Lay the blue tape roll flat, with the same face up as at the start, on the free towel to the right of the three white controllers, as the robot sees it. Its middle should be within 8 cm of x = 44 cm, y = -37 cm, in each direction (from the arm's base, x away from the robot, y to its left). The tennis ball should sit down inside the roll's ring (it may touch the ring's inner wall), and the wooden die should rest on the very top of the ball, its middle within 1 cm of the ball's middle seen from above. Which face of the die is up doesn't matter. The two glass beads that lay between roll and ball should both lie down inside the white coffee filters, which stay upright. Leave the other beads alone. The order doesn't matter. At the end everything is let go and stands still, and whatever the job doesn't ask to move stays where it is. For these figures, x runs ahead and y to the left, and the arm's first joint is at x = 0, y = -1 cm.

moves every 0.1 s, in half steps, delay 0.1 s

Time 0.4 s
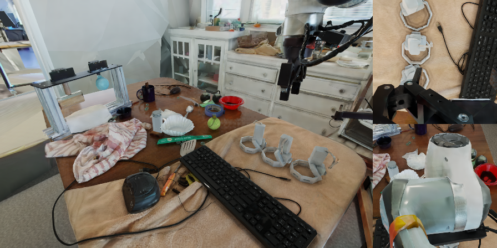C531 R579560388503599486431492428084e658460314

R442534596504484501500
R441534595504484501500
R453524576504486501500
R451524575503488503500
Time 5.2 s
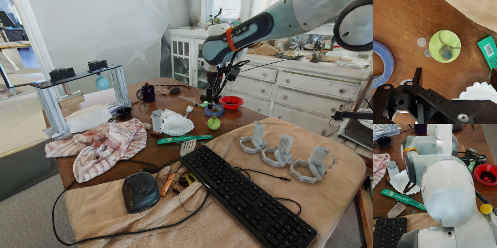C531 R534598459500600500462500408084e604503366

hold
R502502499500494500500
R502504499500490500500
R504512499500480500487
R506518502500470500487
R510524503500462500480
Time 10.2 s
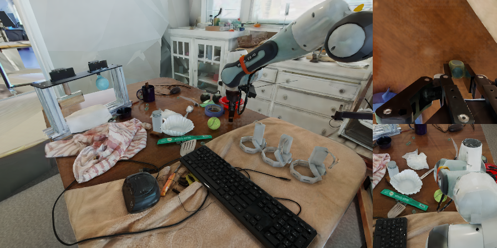C531 R561625473502600500480500402018e612512377

R483506516
R483506516
R487504515
R492500514
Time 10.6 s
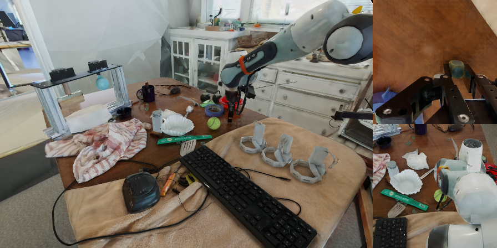C531 R560626474500600499478499402018e612514377

R495496509
R498494501
R501494496
R502496492
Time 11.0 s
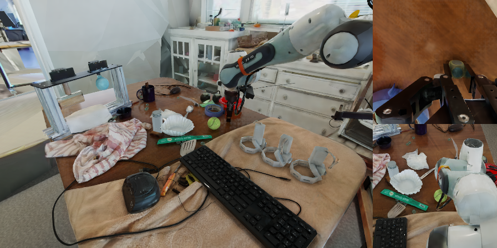C531 R559626476499600500478500402018e611516378

R502498492
R504498495
R503498497
R503498497
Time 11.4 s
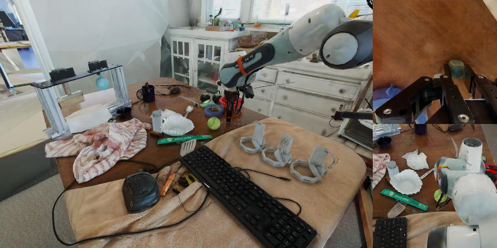C531 R559626475500600500479500402018e611516377

hold
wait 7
R501498498500500500524
R501498498500500500524
R501498498500500500524
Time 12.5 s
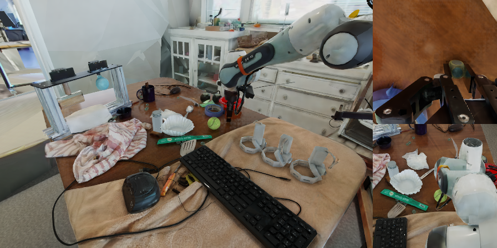C531 R559626475500600500479500402031e611516377

R501498498500500500516
R501480498500500500508
R501464498
R495432503
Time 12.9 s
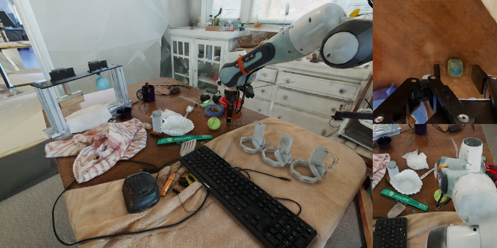C531 R559624475500600500479500402043e611513377

R492408506501500502500
R472422523504504514500
R457448539509508528500
R446482549509510534500
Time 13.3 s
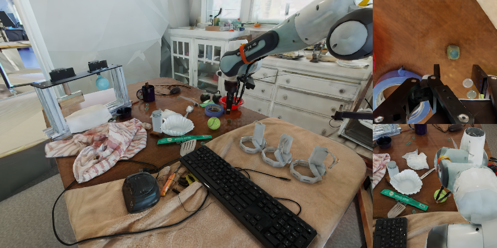C531 R555611478493600502476500403043e613510376

R443506558510510536500
R449516558511508533500
R451520559510508528500
R452520555509508526500
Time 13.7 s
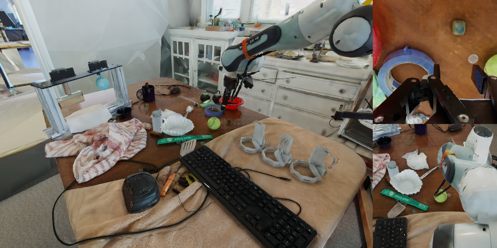C531 R549611482479598505472499404043e615511377

R455518553510506522500
R460516551509506519500
R465514548509504517500
R472512544508504515500
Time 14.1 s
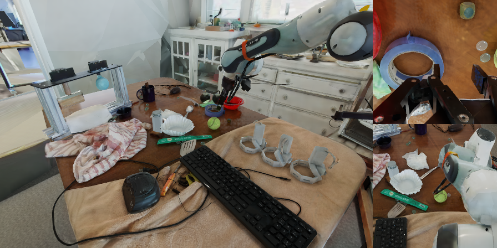C531 R545612485473596507471499404043e615513379

R475512543508504515500
R475510541508504515500
R475510543508504515500
R478512539507504512500
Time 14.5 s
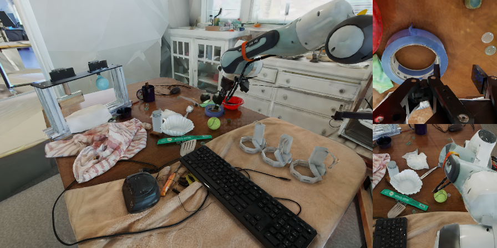C531 R543612487469595509470499405043e615515380

R483512537507504511500
R486512533505502510500
R487510530506502508500
R490510528506502508500
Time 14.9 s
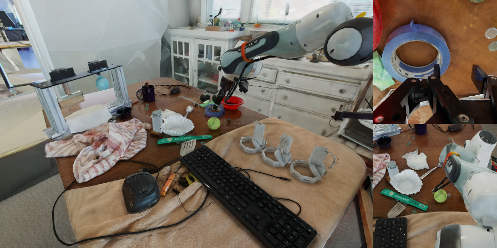C531 R542612488467594509469499405043e616517381

R490508528506502508500
R493508525505502506500
R494506519
R497502512
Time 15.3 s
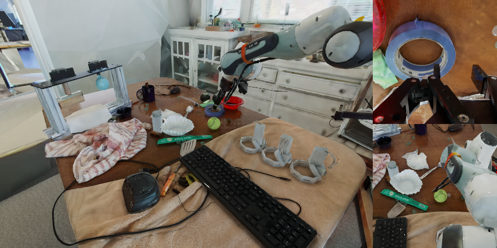C531 R541614491465593511468500405043e616519381

R494498505
R496496499
R499496498
R501498496
